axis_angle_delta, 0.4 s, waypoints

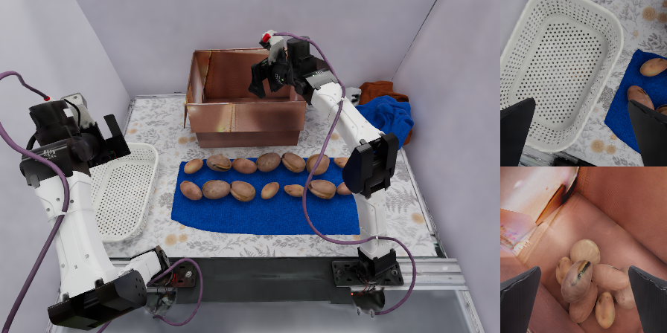R 548 2 269, 63 67 -38, 72 -69 -3, 84. L 249 410 304, 68 29 -68, 39 -92 0, 92. Camera -126 23 852, 51 2 -86, 0 -100 -2

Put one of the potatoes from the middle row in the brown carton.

right position: 0.5 -0.7 1.2; rotation: 0.43 -0.78 -0.46 2.3; gripper: 8.4
left position: 0.0 0.0 0.0; rotation: -0.30 -0.85 -0.44 0.1
